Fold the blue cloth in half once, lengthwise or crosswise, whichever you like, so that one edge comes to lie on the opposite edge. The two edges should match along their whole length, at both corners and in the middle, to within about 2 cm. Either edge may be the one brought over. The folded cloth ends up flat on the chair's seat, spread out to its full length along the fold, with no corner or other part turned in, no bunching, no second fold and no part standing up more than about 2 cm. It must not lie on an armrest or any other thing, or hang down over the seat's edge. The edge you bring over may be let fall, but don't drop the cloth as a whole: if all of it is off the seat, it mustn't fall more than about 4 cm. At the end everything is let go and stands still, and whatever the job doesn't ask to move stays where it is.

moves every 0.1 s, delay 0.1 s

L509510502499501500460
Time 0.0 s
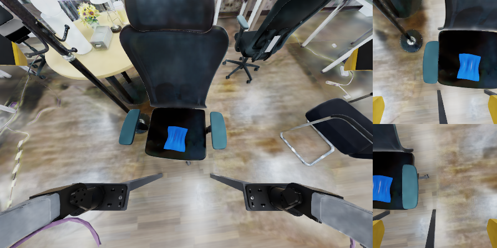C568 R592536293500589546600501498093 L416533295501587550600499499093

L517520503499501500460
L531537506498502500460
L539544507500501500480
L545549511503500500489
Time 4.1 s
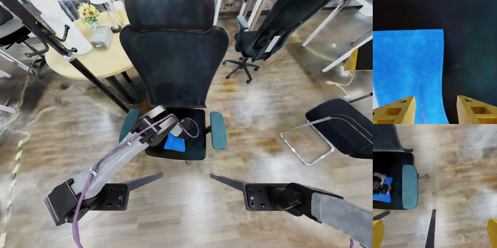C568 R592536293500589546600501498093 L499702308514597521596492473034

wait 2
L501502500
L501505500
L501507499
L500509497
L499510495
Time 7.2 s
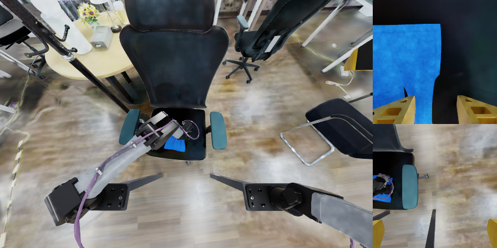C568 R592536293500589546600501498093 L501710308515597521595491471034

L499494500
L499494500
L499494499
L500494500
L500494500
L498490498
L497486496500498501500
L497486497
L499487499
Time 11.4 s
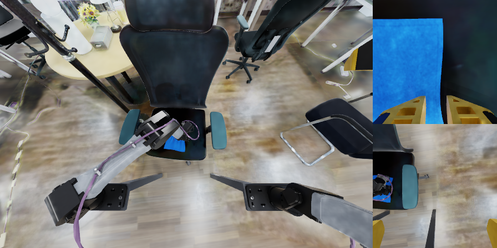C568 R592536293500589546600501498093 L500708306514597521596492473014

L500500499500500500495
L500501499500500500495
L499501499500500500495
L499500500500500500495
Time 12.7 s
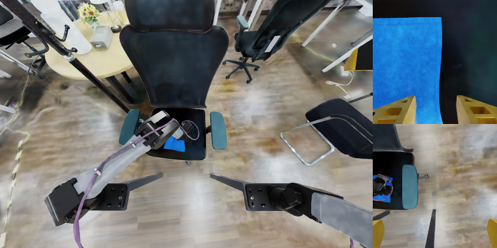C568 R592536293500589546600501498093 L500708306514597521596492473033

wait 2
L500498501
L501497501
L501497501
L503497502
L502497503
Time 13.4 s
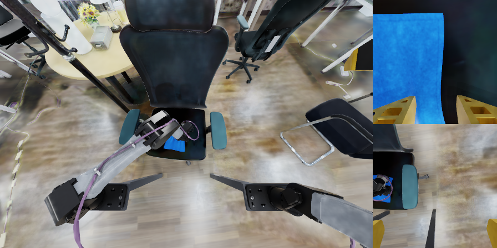C568 R592536293500589546600501498093 L499708306514597520596492473033

L502497503
L502498502
L503498502
L502499501
hold
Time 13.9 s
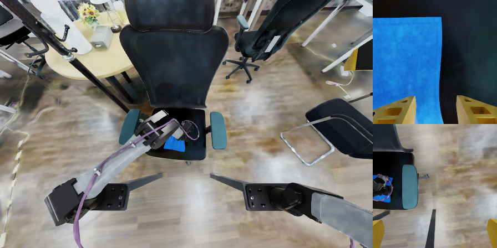C568 R592536293500589546600501498093 L500707306514597521596492473033

hold
L500500501500500500495
L500500501500500500495
L500500500500500500494
L500500500500500500494
L500500500500500500494
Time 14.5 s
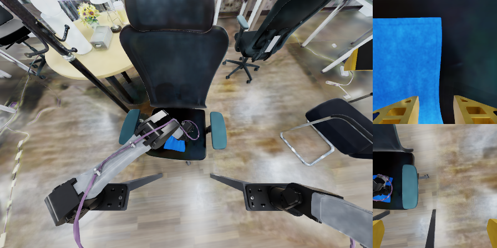C568 R592536293500589546600501498093 L500707306514597521596492473026

L500500501500500500494
L500500500500500500494
L500500500500500500494
L501500500500500500494
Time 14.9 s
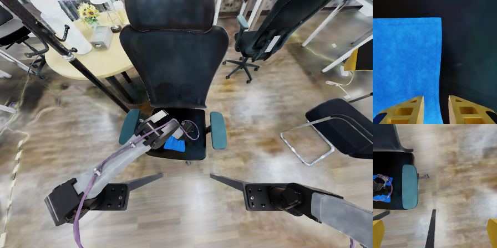C568 R592536293500589546600501498093 L500707306514597521596492473017

L500500500500500500494
L500500500500500500495
L500500500500500500495
L500500500500500500495
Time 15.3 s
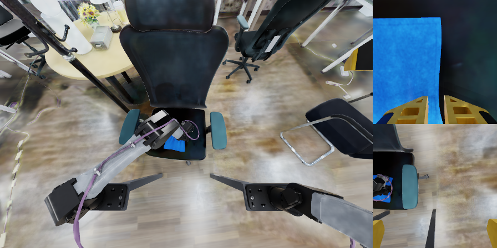C568 R592536293500589546600501498093 L500707306514597521596492473010

L500500500500500500495
L500500501500500500495
L500500500500500500495
L500500500500500500507
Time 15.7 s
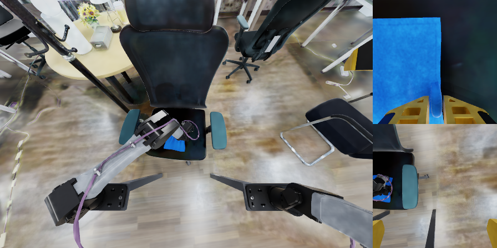C568 R592536293500589546600501498093 L500707306514597521596492473008

hold
hold
hold
L500500500500500500525
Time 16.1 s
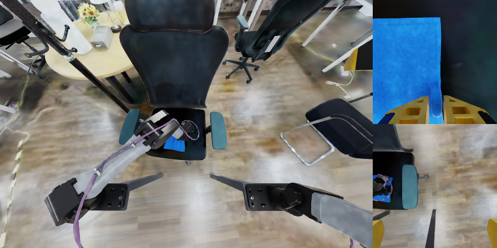C568 R592536293500589546600501498093 L500707306514597521596492473009

L501500500500500500525
L500500500500500500515
hold
hold
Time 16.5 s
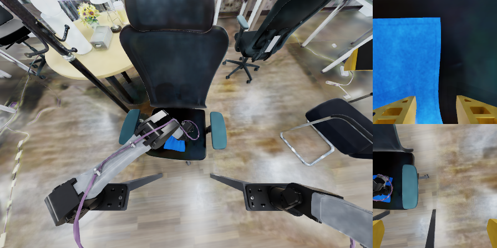C568 R592536293500589546600501498093 L500707306514597521596492473033

hold
L501498500
L500497500
L500497500
L499498500
L498499498
L497501497
L497501497
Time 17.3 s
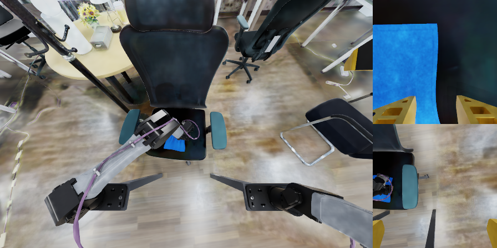C568 R592536293500589546600501498093 L501706307515597521596492473033

L499501498
hold
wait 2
L499500500500500500495
L499500500500500500495
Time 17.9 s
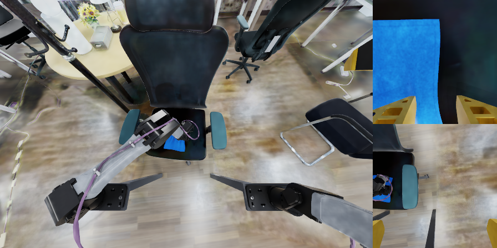C568 R592536293500589546600501498093 L500707306514597521596492473032

L500500500500501500494
L501499501500501500494
L501499501500500500494
L501499501500500500494
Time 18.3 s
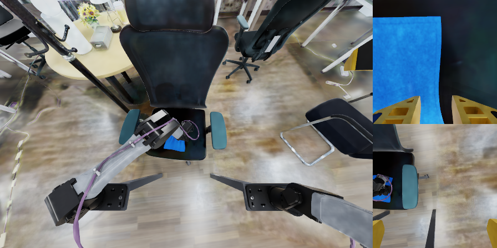C568 R592536293500589546600501498093 L500707306514597520596492473023

L502499501500500500494
L501499501500500500494
L501499502500500500494
L501499501500500500494
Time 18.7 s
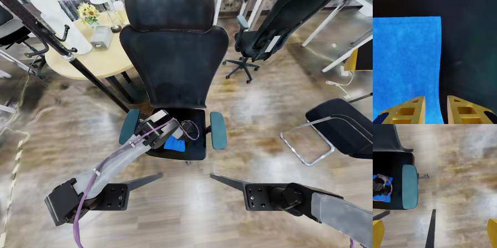C568 R592536293500589546600501498093 L500707306514597520596492473015

L501499501500500500495
L501499501500500500495
L501500501500500500495
L501500501500500500495
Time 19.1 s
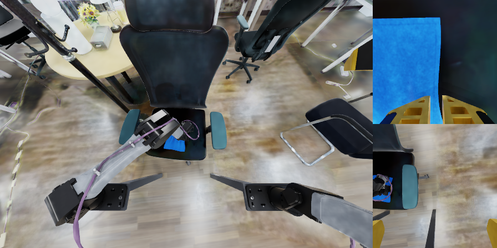C568 R592536293500589546600501498093 L500707306514597521596492473004

hold
hold
hold
hold
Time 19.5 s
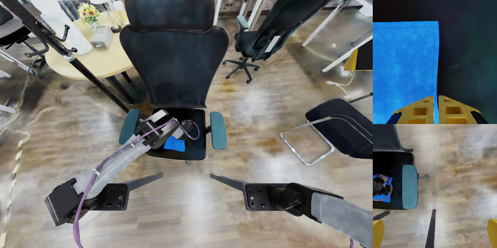C568 R592536293500589546600501498093 L500706307514597521596492473000

L499501499
hold
hold
hold
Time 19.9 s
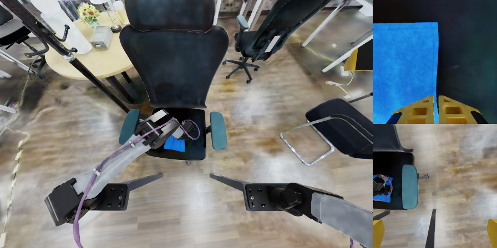C568 R592536293500589546600501498093 L501706307515597521596492473000

hold
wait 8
L499501499500500500534
L499501499500500500534
L499501499500500500521
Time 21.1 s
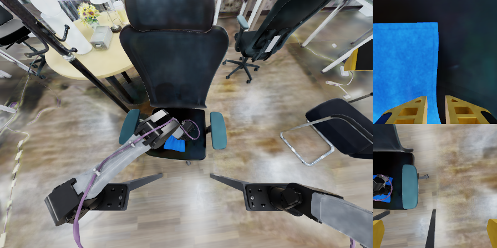C568 R592536293500589546600501498093 L501706307515597521596492473023

hold
L499501498
L498501498
L498502498
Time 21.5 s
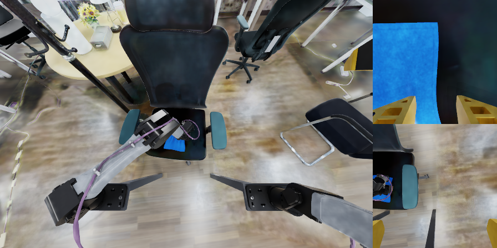C568 R592536293500589546600501498093 L501706307515597521596492473033

L498504498
L498504498
L498503498
L498503498
L499504498
L498504498
L498503498
L498503498
L499503498
L499503498
L498503499
L498503498
L497504497
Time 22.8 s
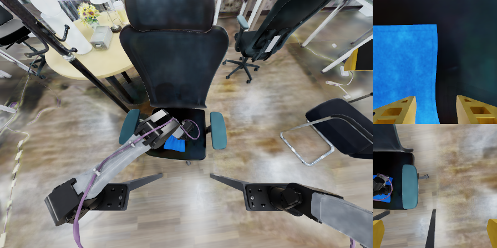C568 R592536293500589546600501498093 L501706307515597522596491473033

L498504497
L497504497
L497504497
L497504496
L497503497
L498502498
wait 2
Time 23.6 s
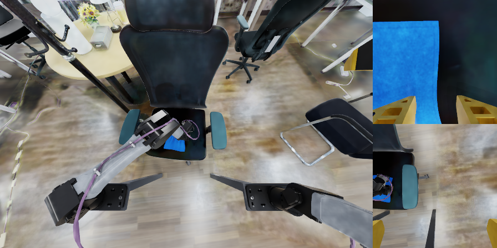C568 R592536293500589546600501498093 L500707307514597521596492473033

hold
L500500500500500500495
L500500500500500500495
L500500500500500500494
L500500500500500500494
L500500500500500500494
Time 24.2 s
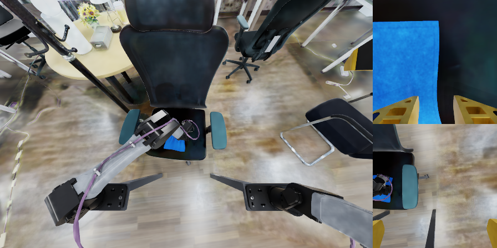C568 R592536293500589546600501498093 L500707307514597521596492473026

L500500500500500500494
L500500500500500500494
L500500500500500500494
L500500500500500500494
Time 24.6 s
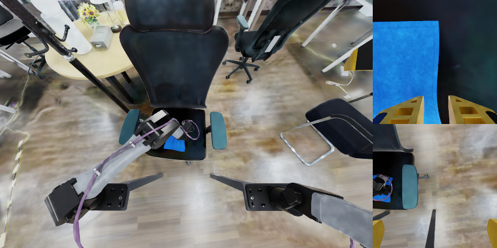C568 R592536293500589546600501498093 L500707307514597521596492473017

L500500500500500500494
L499500500500500500495
L500500500500500500495
L500500500500500500495
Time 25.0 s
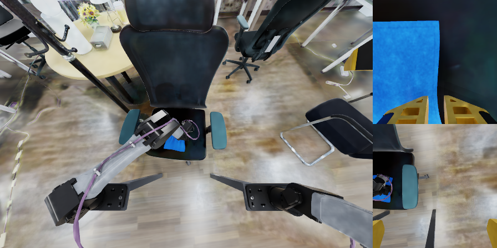C568 R592536293500589546600501498093 L500707307514597521596492473008

L500500499500500500495
hold
hold
hold
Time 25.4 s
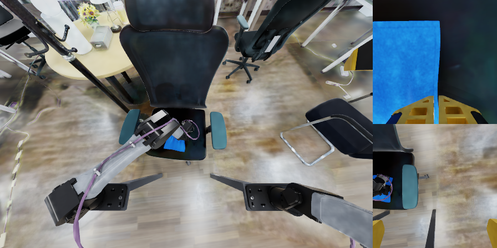C568 R592536293500589546600501498093 L500707307514597521596492473000

hold
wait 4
L499500500500500500534
L499500500500500500534
L500500500500500500520
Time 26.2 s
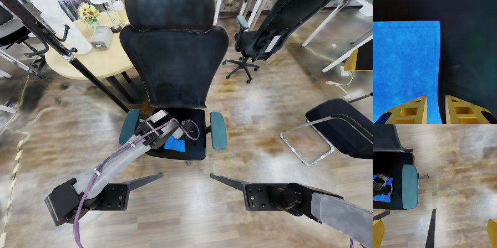C568 R592536293500589546600501498093 L500707307514597521596492473023

hold
hold
hold
L499501500
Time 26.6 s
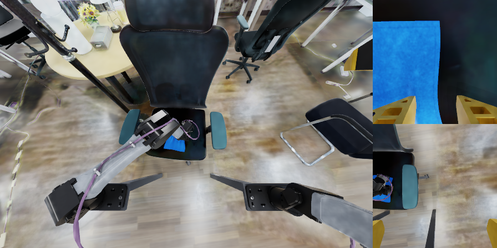C568 R592536293500589546600501498093 L500707306514597521596492473033

L499503500
L500503500
L500503499
hold
L501500501
L502500502
L502500502
L502500502
L502500502
L502500502
L502499503
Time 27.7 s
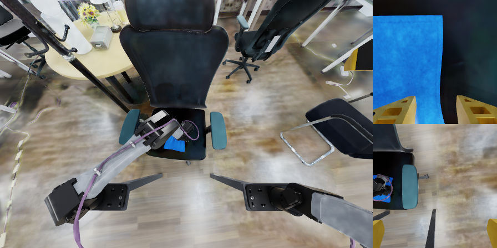C568 R592536293500589546600501498093 L500708306514597521596492473033

L502499503
L502499502
L502499501
hold
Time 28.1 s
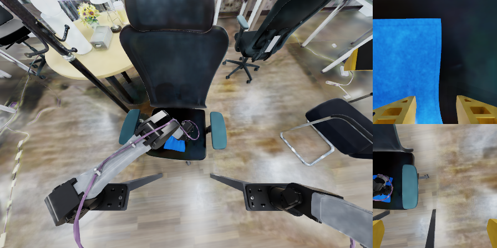C568 R592536293500589546600501498093 L500708306514597521596492473033

hold
L500499500
L500498500
L500498500
L500498500
L500498500
L500498500
L500498500
L500498500
L500498500
L500498500
L501498501
L502497502
L502497503
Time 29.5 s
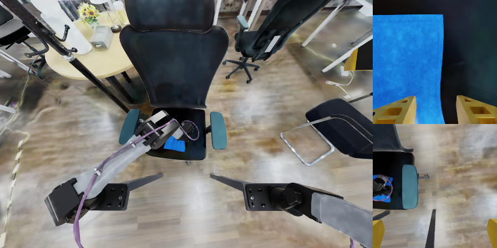C568 R592536293500589546600501498093 L499708306514597520596492473033

L503497503
L503497502
L503497502
L502497502
L502497503
L502497502
L502497502
L502497502
L502497503
L503497503
L503497503
L503497503
L503497503
L503497503
L502498502
hold
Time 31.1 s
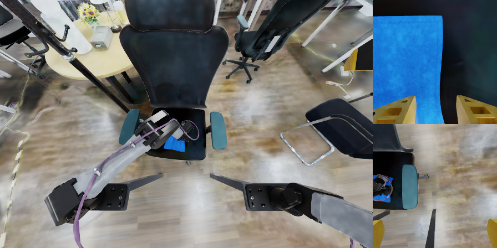C568 R592536293500589546600501498093 L500707306514597521596492473033

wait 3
L500500500
L500499501
L501499501500500500495
L501499500500500500495
L501499500500500500494
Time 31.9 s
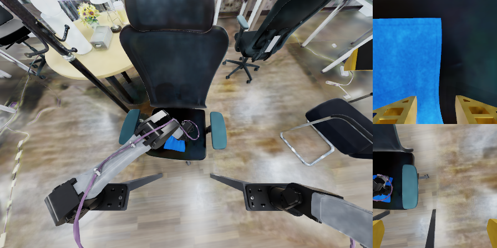C568 R592536293500589546600501498093 L500707306514597521596492473030

L500499501500500500494
L500499501500500500494
L500499501500500500494
L501500500500500500494
